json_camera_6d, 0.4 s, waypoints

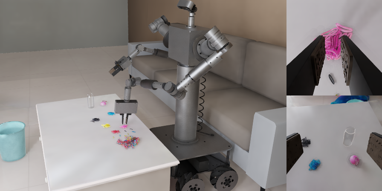R -239 -175 2240, -75 66 -6, -33 -29 90, 78. L -130 181 2006, -12 89 44, 97 0 25, 18. Camera 897, 0 -94 -34
{"right": {"position": [-0.239, -0.175, 2.240], "rotation": [-0.577, -0.694, -0.431, -0.326, -0.288, 0.900], "gripper": 0.078}, "left": {"position": [-0.130, 0.181, 2.006], "rotation": [-0.223, -0.460, 0.859, 0.968, 0.003, 0.252], "gripper": 0.018}}

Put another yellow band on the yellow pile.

{"right": {"position": [-0.239, -0.175, 2.241], "rotation": [-0.577, -0.694, -0.431, -0.326, -0.288, 0.901], "gripper": 0.078}, "left": {"position": [-0.101, 0.217, 1.902], "rotation": [-0.331, -0.315, 0.889, 0.944, -0.109, 0.313], "gripper": 0.017}}
